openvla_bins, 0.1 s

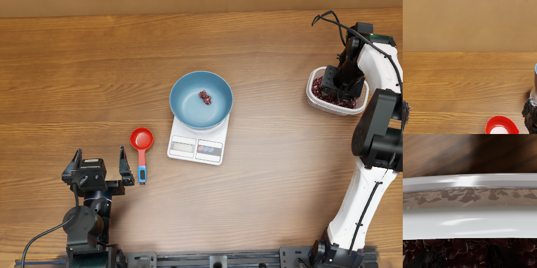R 371 -113 973, -1 31 95, 94 33 -10, 28. L -225 44 758, -5 -90 44, 100 -5 2, 94. Camera 913, -1 -33 -94

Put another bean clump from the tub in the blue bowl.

129 126 127 130 129 128 78 128 128 128 128 128 128 255
